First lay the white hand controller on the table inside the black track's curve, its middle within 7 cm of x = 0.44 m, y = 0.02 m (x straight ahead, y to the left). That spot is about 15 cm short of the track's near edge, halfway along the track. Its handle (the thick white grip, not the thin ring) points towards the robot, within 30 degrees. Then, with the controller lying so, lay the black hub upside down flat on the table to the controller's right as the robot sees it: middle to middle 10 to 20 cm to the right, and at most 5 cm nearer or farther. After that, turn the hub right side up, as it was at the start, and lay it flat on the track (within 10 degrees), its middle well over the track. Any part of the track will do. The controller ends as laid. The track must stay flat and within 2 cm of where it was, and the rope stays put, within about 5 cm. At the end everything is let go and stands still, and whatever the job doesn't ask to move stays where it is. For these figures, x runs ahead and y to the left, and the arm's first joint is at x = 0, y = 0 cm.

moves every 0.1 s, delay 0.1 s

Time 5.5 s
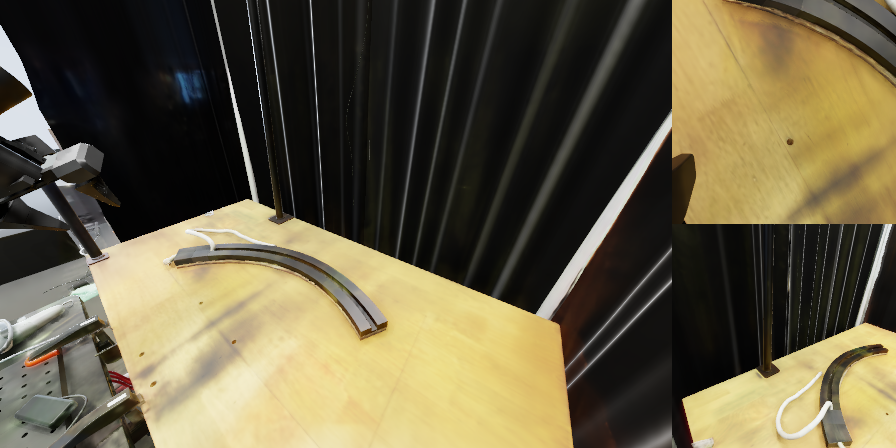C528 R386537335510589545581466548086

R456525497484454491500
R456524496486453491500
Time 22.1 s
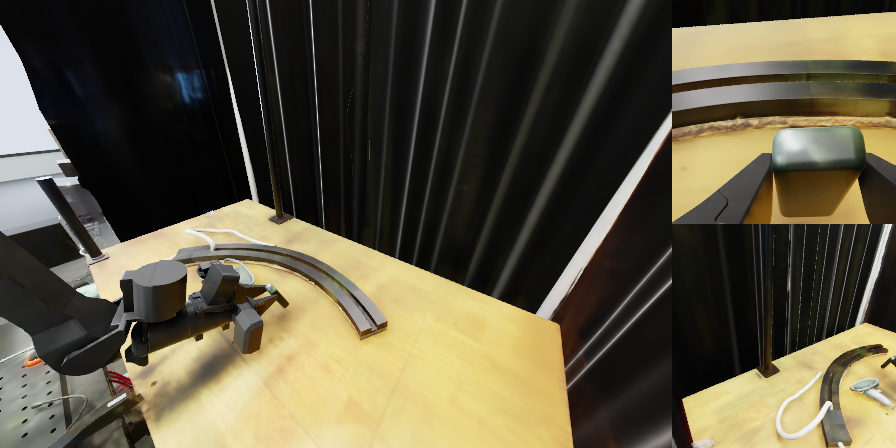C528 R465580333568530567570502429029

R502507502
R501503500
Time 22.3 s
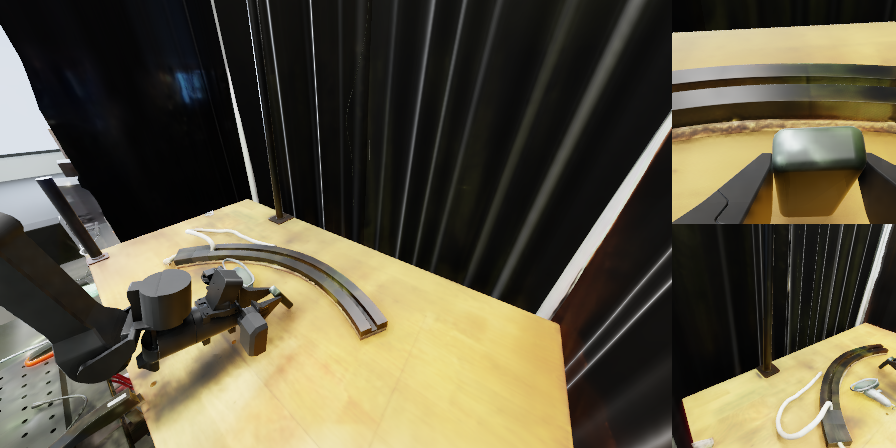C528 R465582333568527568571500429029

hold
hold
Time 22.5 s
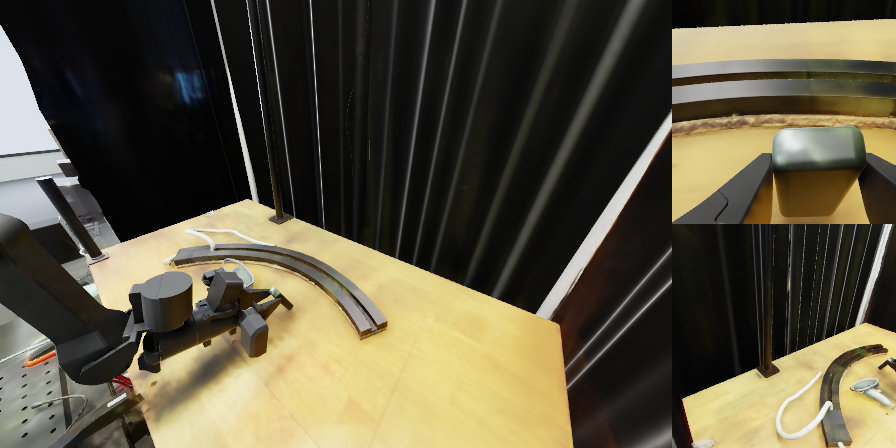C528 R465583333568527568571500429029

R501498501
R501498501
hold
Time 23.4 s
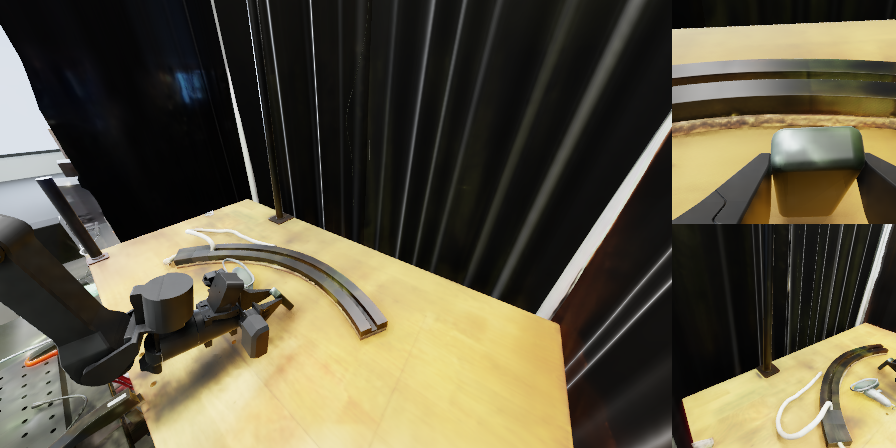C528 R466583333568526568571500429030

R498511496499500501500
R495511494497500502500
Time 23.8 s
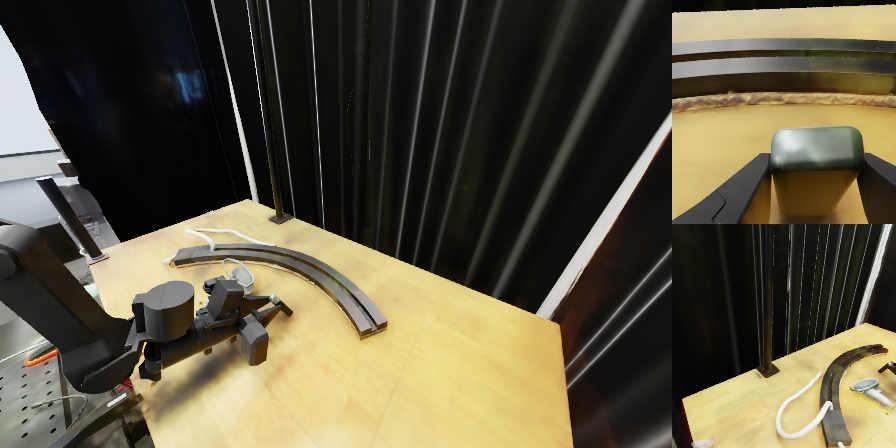C528 R465587332568529568571500429030

R490514490494500507500
R491514491494500507500
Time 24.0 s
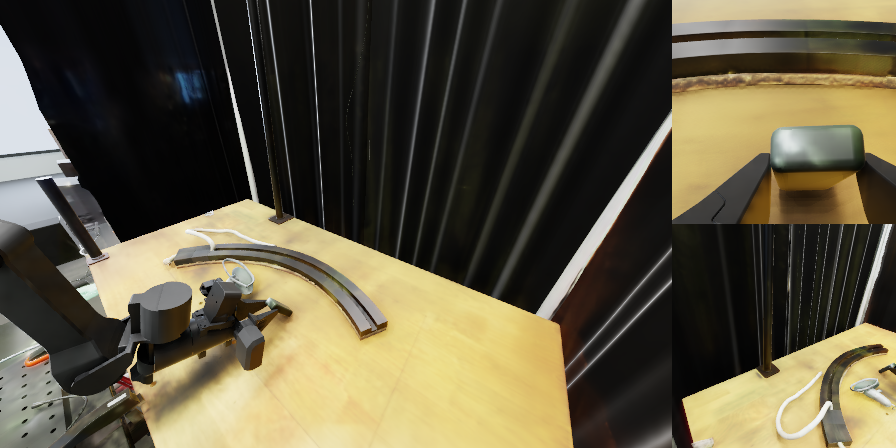C528 R463589330567534567571500429030

R492514492493500507500
R493514493493500507500
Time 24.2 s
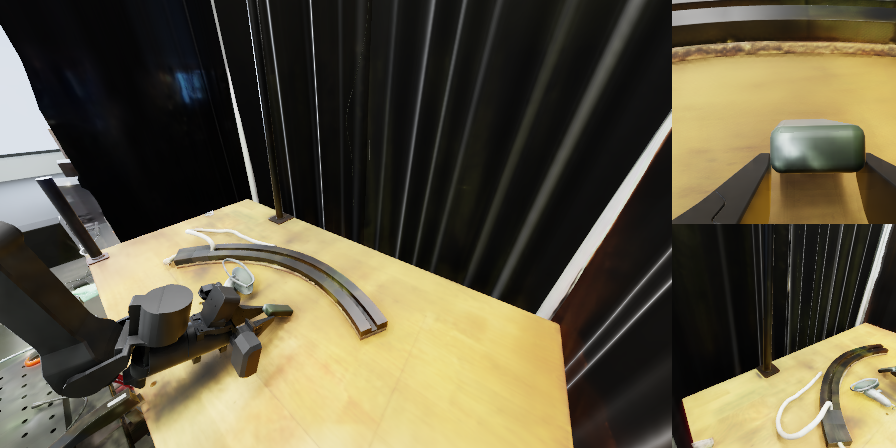C528 R461592328565540565571500430030

R495512494494501506500
R495513495494501506500
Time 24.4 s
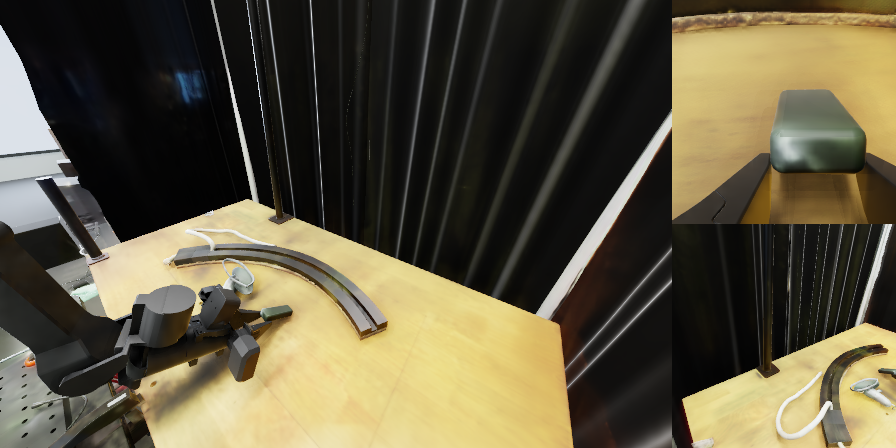C528 R460594327562546563571500430030

R497510496495500505500
R498508497496500504500
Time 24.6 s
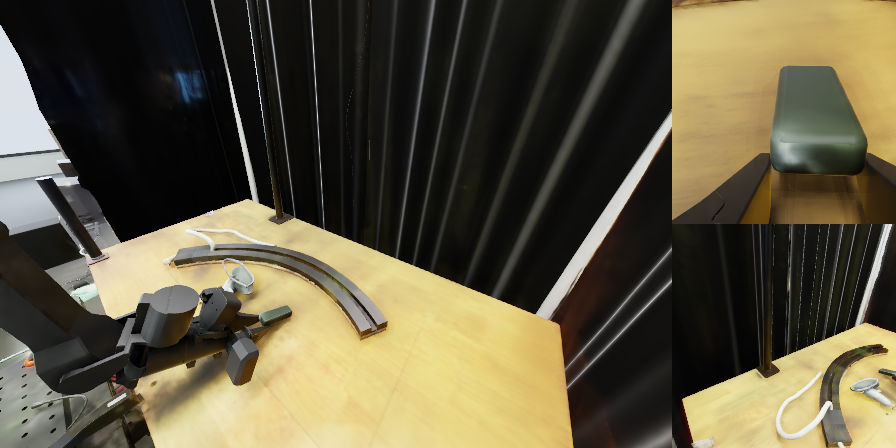C528 R459596326561551561571500429030

R499505499498500502500
hold
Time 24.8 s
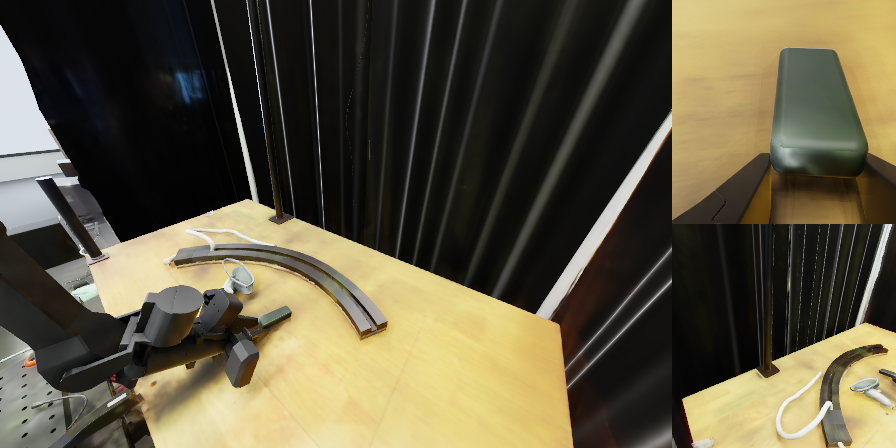C528 R458598325560553560571500429030

hold
hold
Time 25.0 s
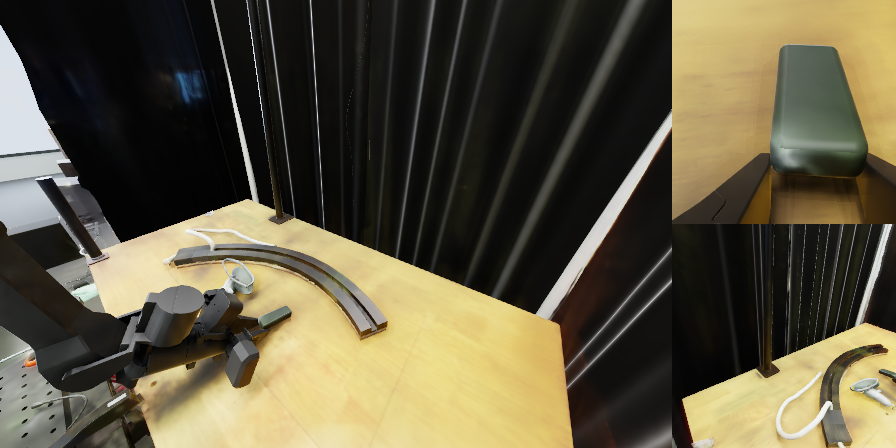C528 R458598325559554560571500429030

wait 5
R500500500499501500523
R500500500499500500523
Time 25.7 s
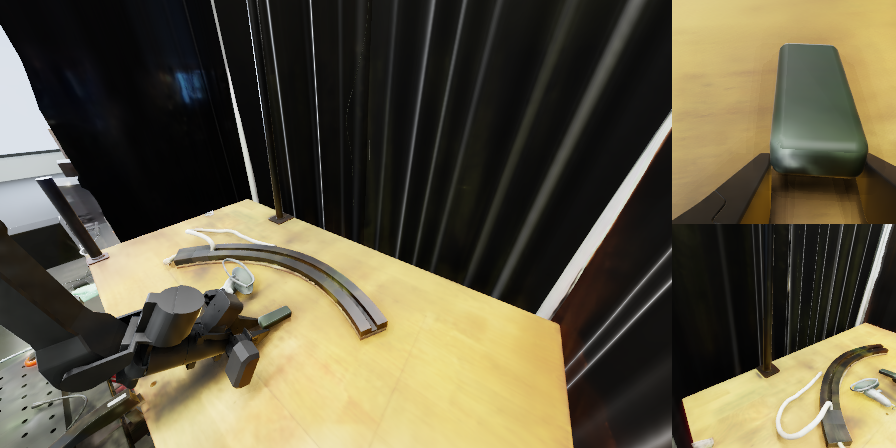C528 R458598325559554560571500429034

R501499500500500500513
hold
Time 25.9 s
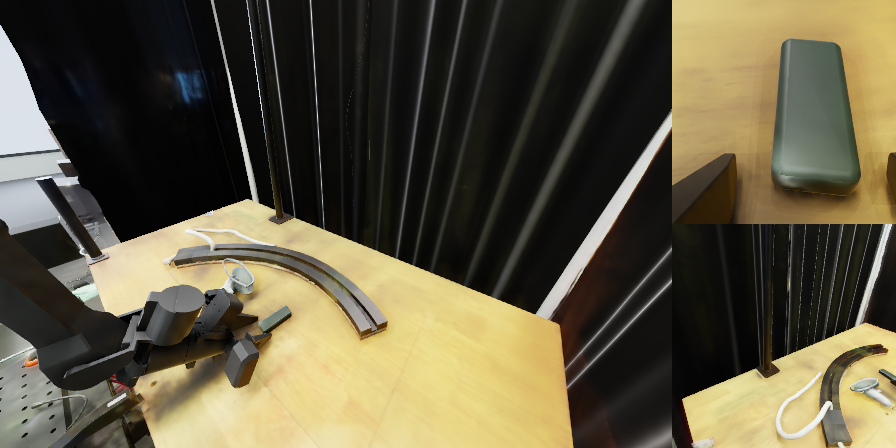C528 R458598325560554559571500429054

hold
hold
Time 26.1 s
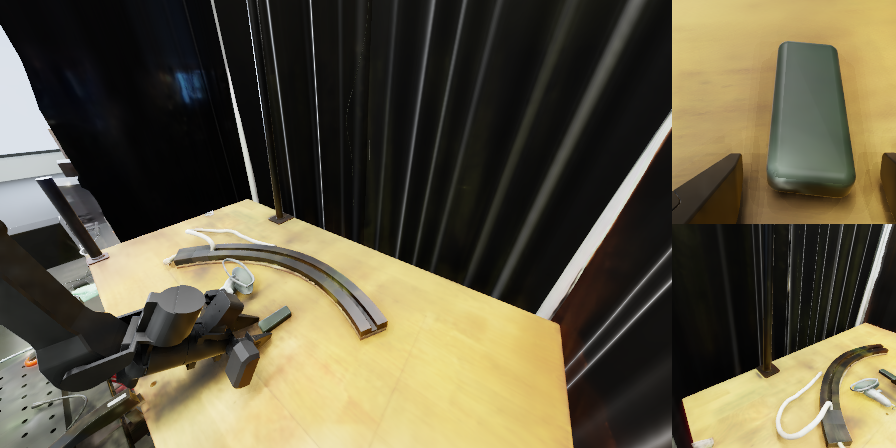C528 R458598325559554559571500429051

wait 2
R498498498
R497496497
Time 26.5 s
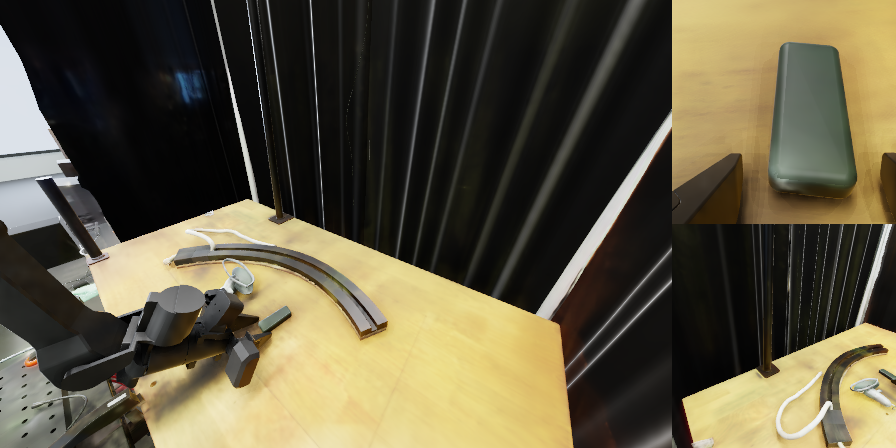C528 R458598325560554559571500429051

R494490493501500499500
R491484491
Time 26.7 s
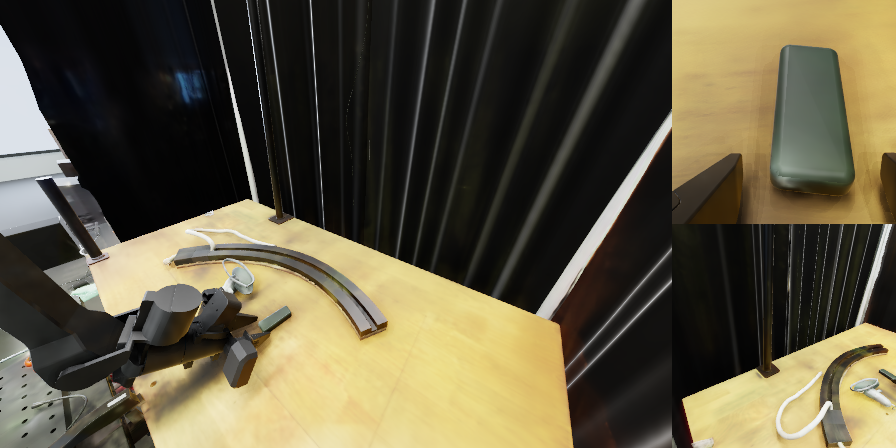C528 R457597324560554559571500429051

R490482490
R490482491501500499500
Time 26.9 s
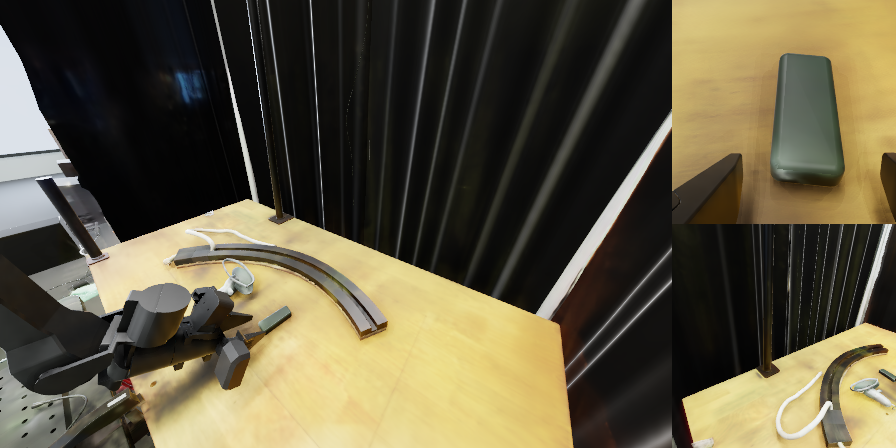C528 R456593323560553560571500429051

R492488493
R495492496
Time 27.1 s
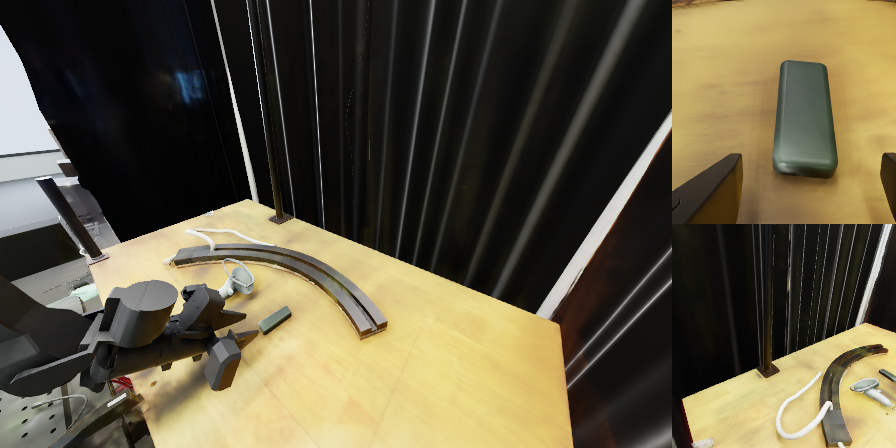C528 R454590321561552560571500429051

R497496498
R498499500
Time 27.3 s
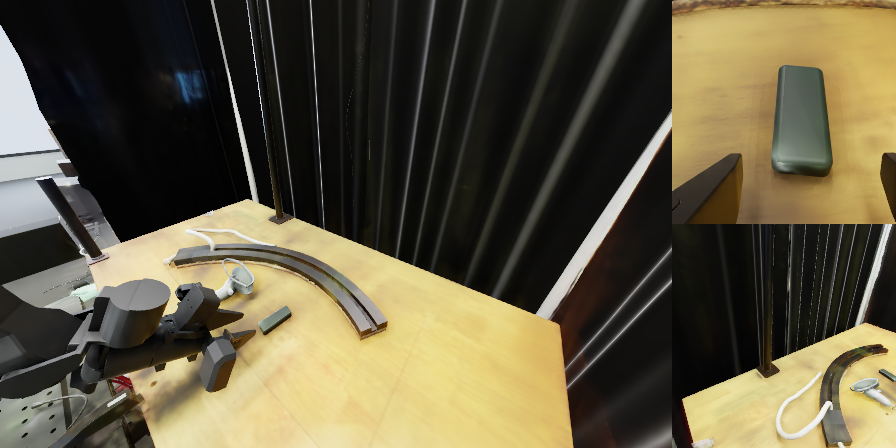C528 R453588320561552560570500429051

hold
hold
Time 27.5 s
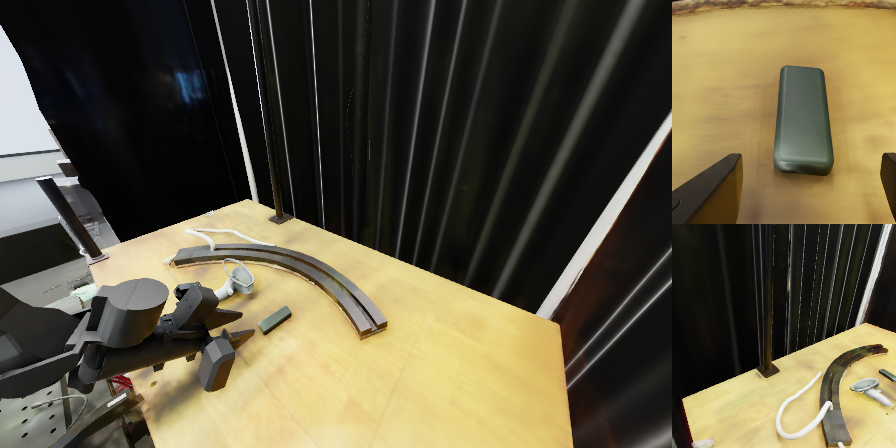C528 R453588320561552560570500429051

hold
R501502501501501499500
R502505502
R505511506500503500500
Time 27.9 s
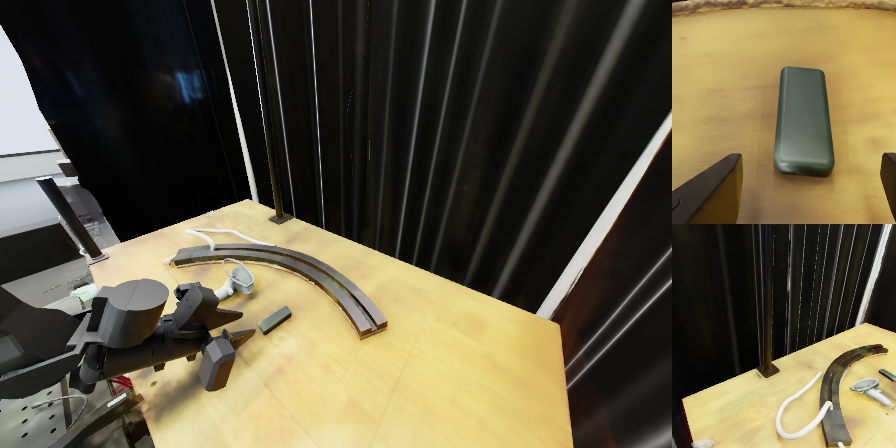C528 R453589321561551560570500429051

R508516509500504501500
R510516510
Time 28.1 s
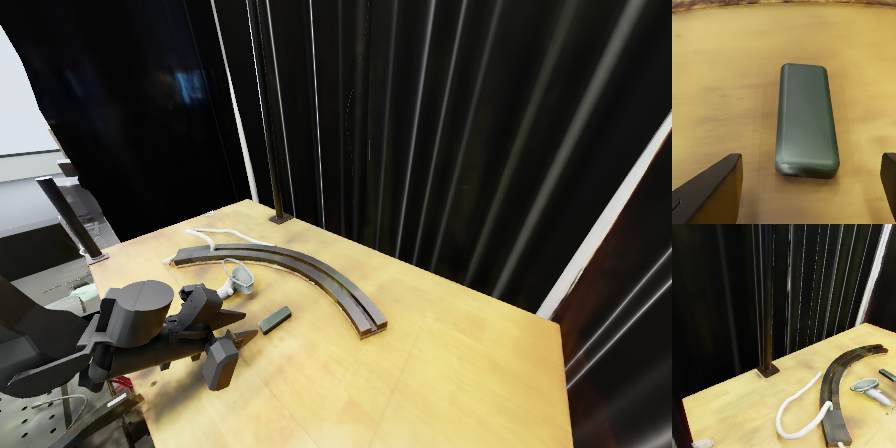C528 R455592323563551558568500427051

R510516509
R508513507
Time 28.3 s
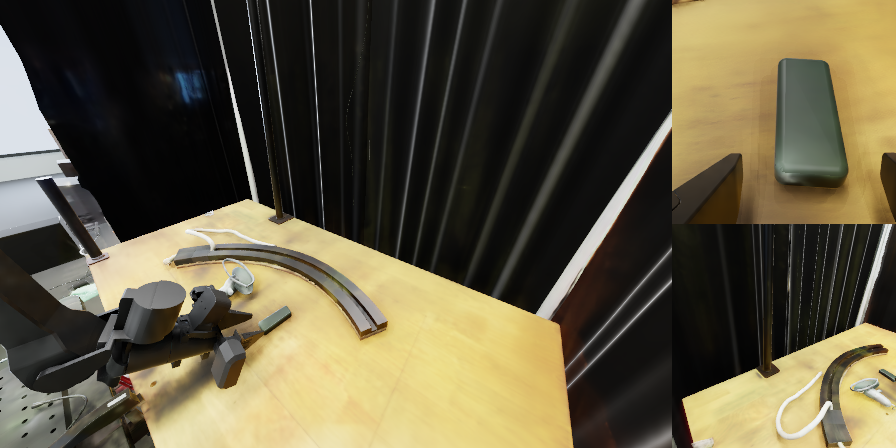C528 R456594324563551558568500426051

R506510505
R504506503
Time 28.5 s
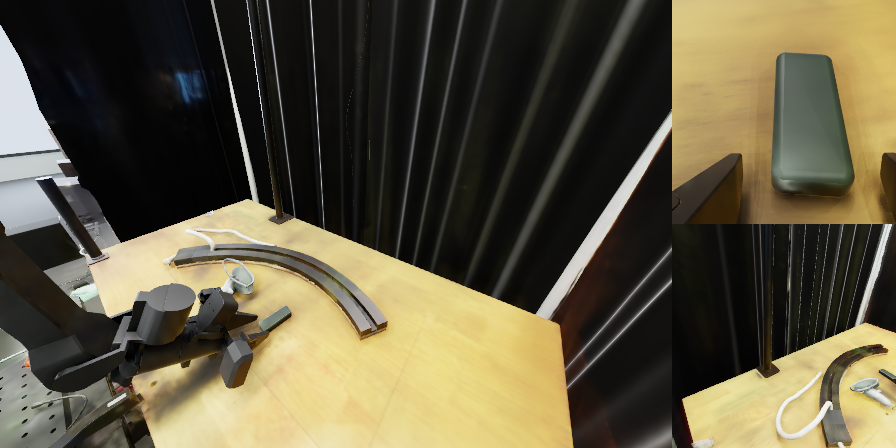C528 R458597325563551558568500426051

R501503502
R501501501500500500495
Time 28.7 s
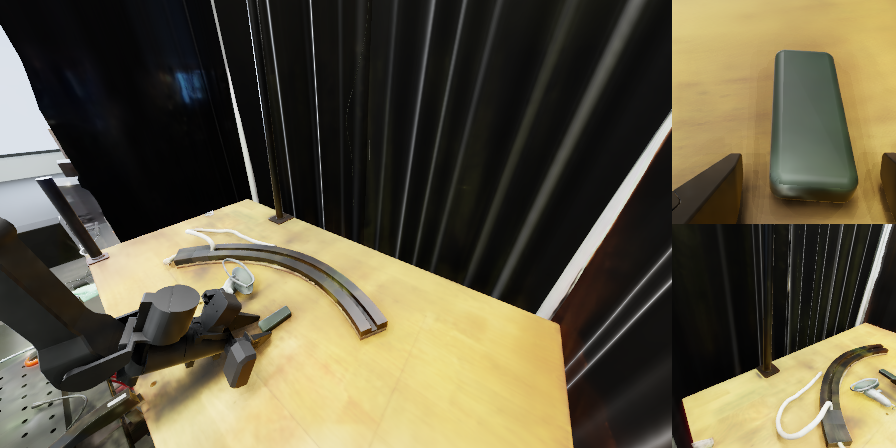C528 R458598326563551558568500426051

R500501500500500500495
R500501500500500500492
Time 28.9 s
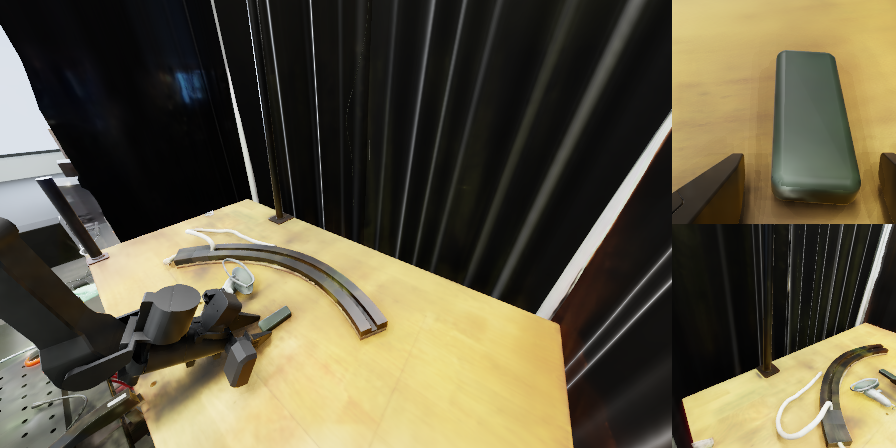C528 R459598326563551558568500426046

R500501500500500500492
R500501499500500500492
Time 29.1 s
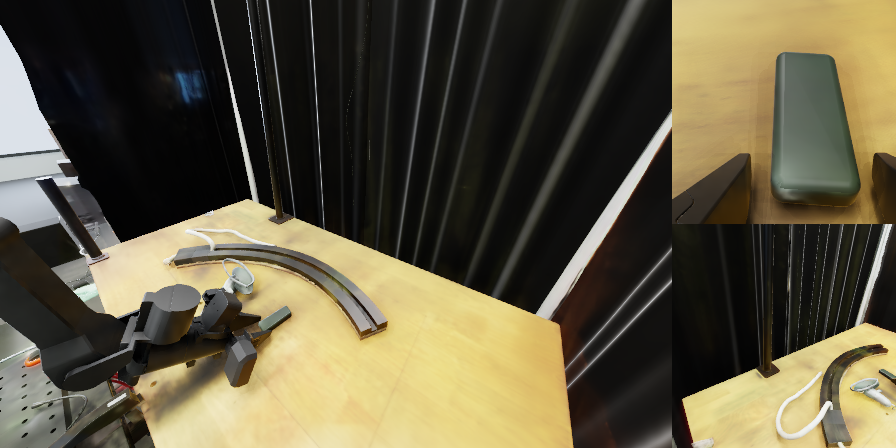C528 R459598326563551558568500426038

R500499500500500500492
R500500500500500500492
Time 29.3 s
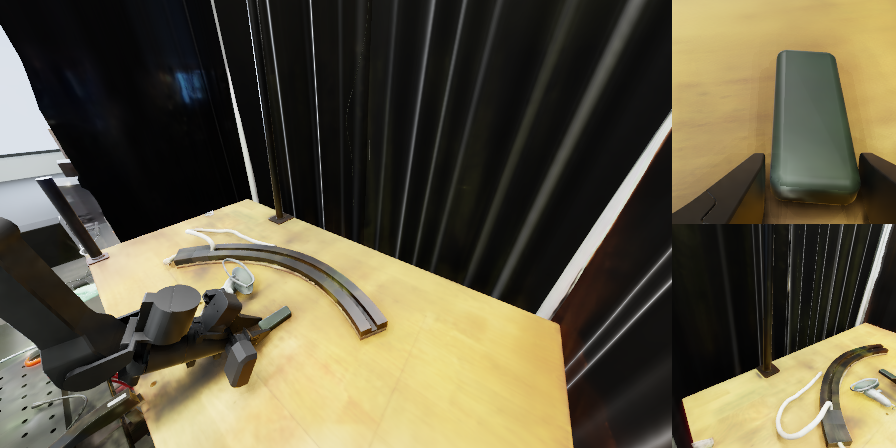C528 R459598326563551558568500426030

R500500500500500500492
R500500500500500500492
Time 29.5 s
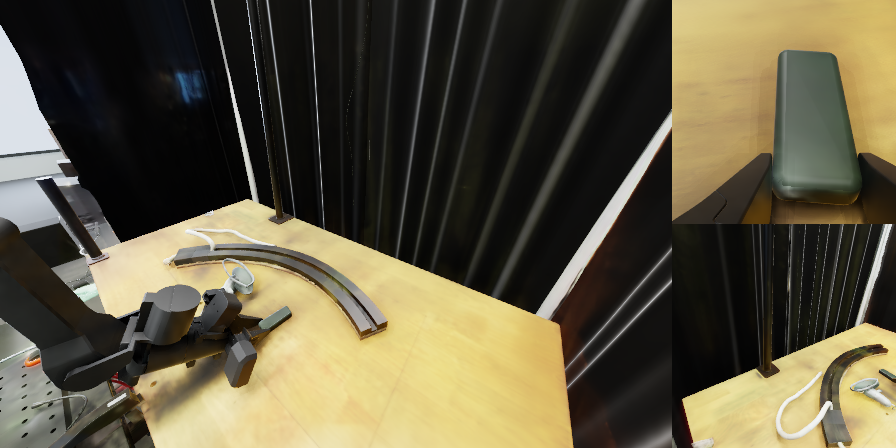C528 R459598326563551558568500426029

R500500500500500500495
R500500499500500500506
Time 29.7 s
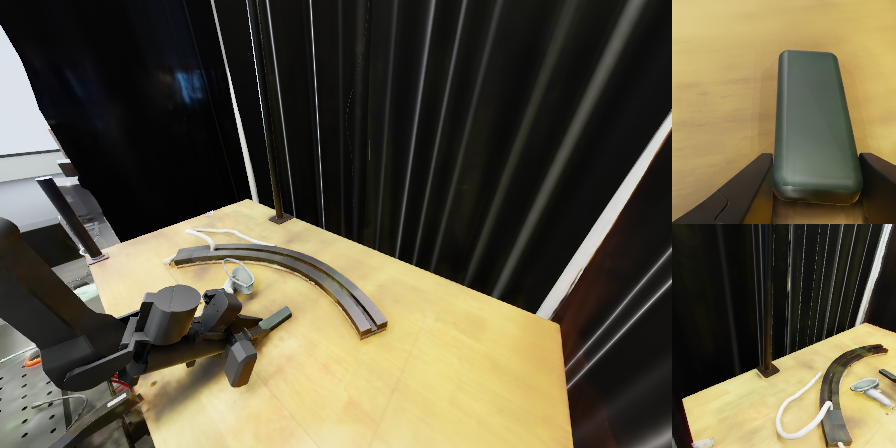C528 R459598326563551558568500426029

hold
hold
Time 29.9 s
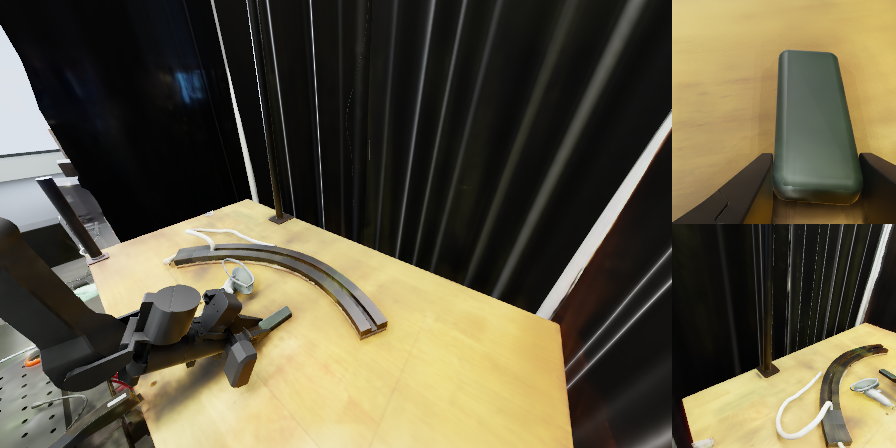C528 R459598326563551558568500426029

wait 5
R499494500500500500508
R499489500
R500475500
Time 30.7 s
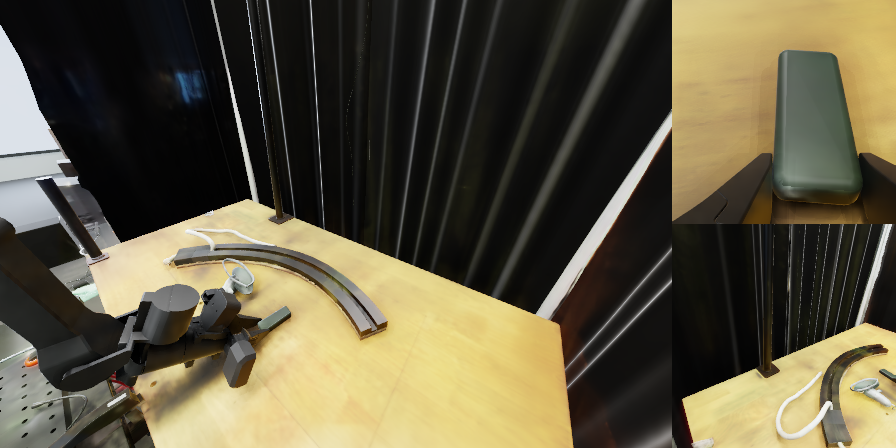C528 R458597325563551558568500426029

R500464500
R502459502503503502500
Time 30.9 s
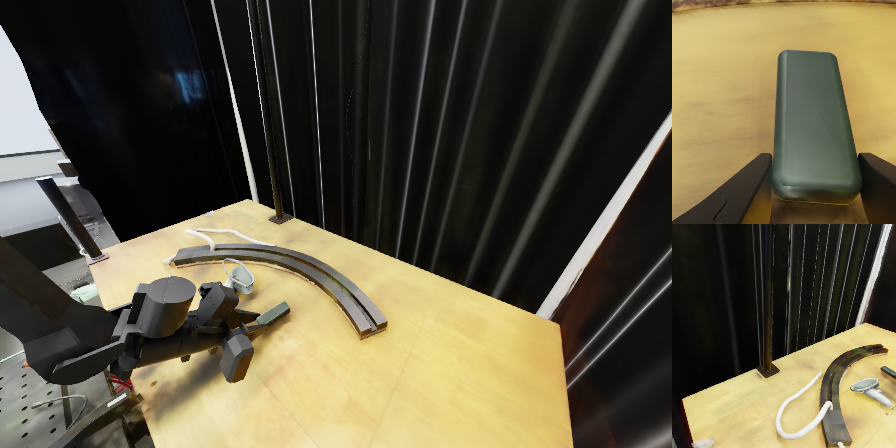C528 R458591325563551558568500426029

R503460503507505505500
R509470508517511513500
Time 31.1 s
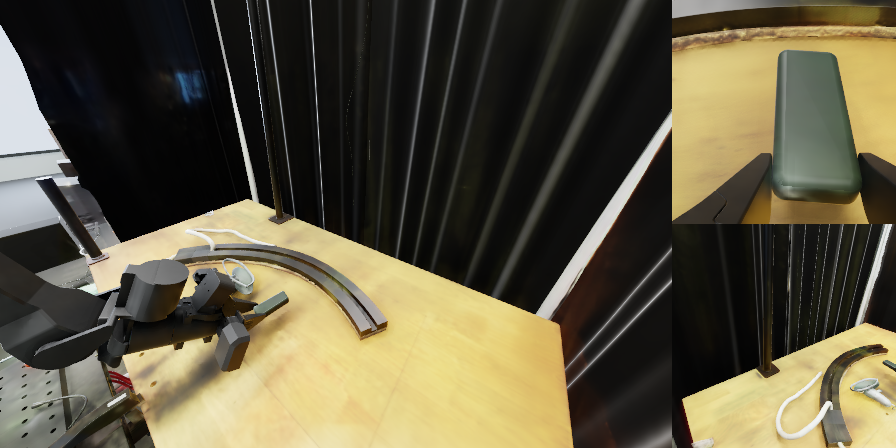C528 R459584326563551558566503425029

R514479512525516519500
R518486516534521526500
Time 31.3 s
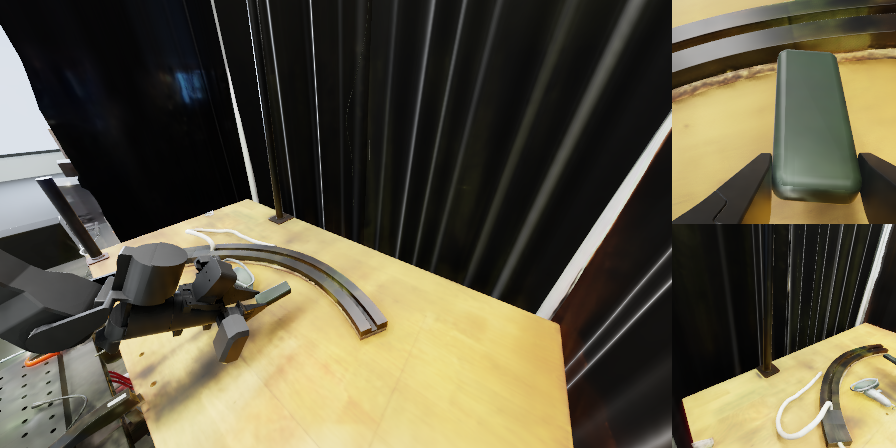C528 R461578328564550559558519421029

R519489519538524530500
R521490521541524532500
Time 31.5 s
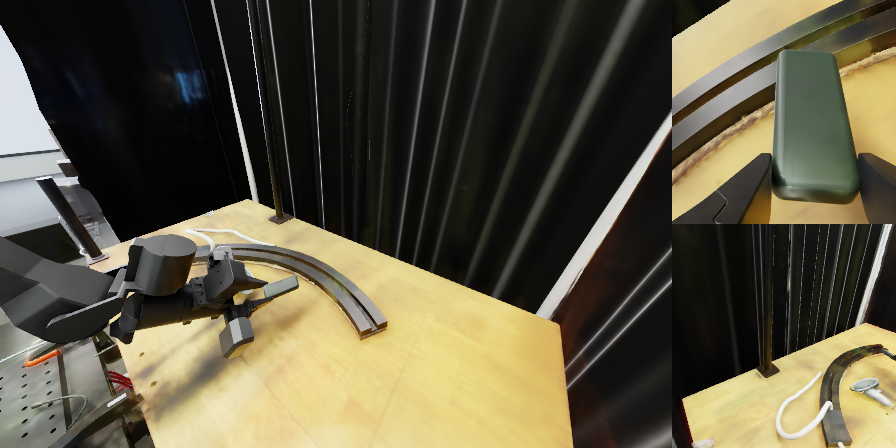C528 R465576331565547560538547421029

R520491521541523532500
R521493520541522533500
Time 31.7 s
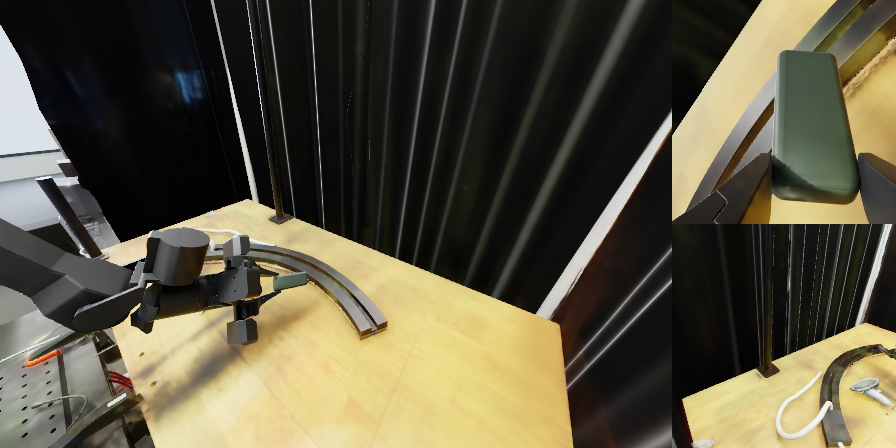C528 R469574335565545561511574434029

R520493520542522534500
R520494520542520534500
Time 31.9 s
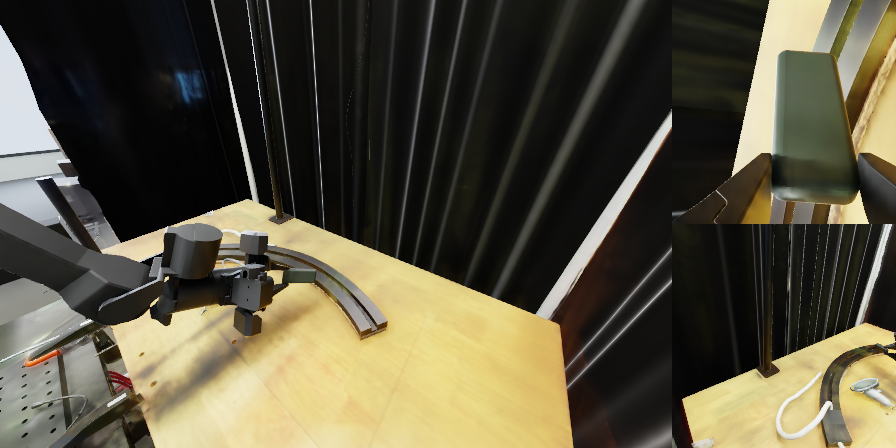C528 R473573339566542562483589457029

R521494520542520534500
R520496520542519534500
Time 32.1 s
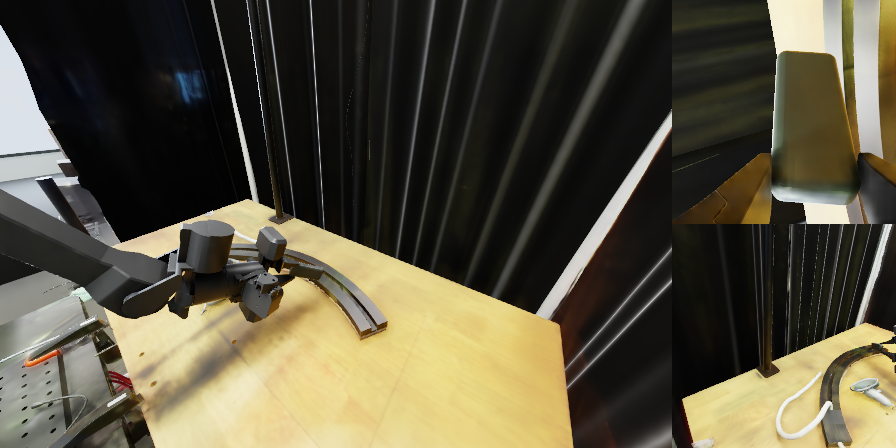C528 R477572343566539564457590489029

R520497519542518535500
R519499520542517535500
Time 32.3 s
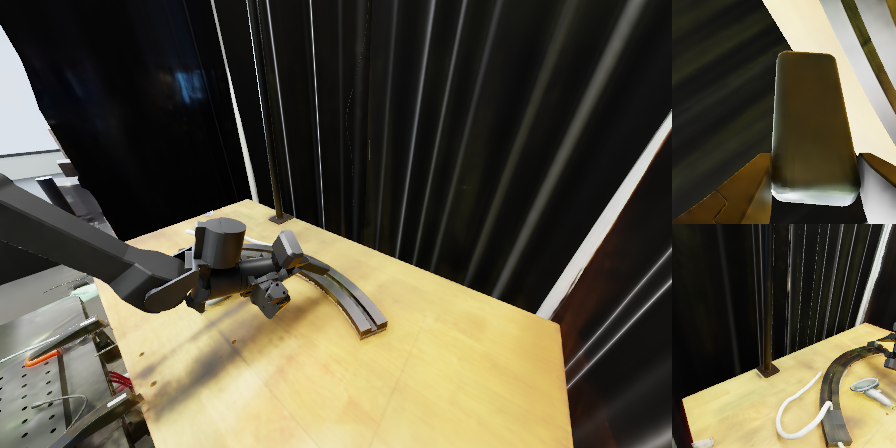C528 R481571347567536565438576521029

R519499520541516535500
R517501517536513530500
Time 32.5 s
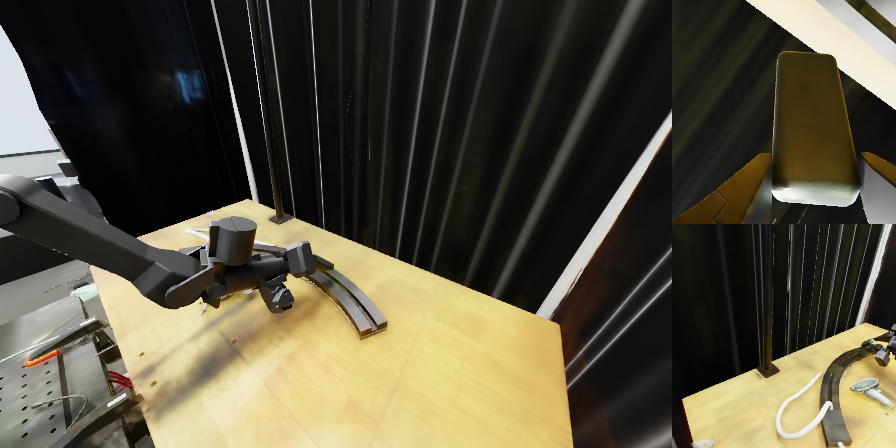C528 R485571351567534566428550548029

R514501515531511526500
R510507509521507517500
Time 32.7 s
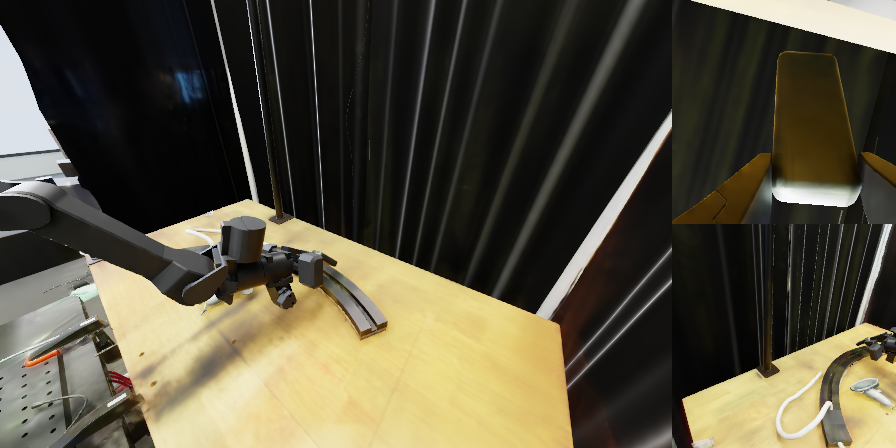C528 R488572354567531567426520564029

R507513506513504510500
R503517503505501504500
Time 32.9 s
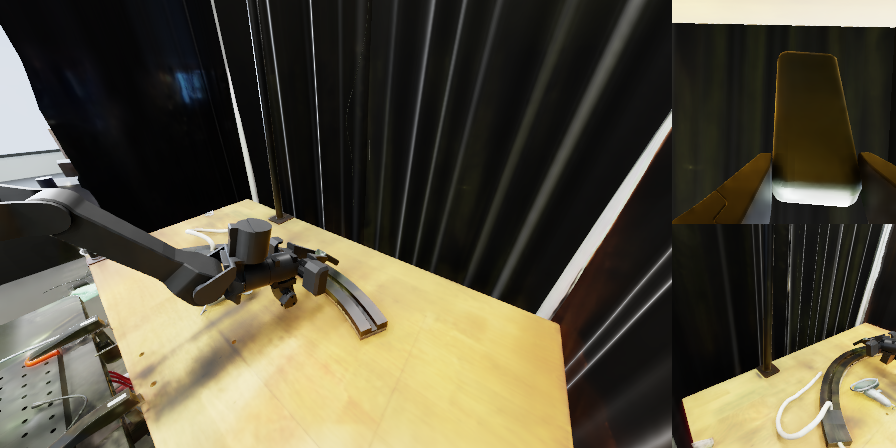C528 R490574356568530567429503570029

R502516502
R500516500499500501500
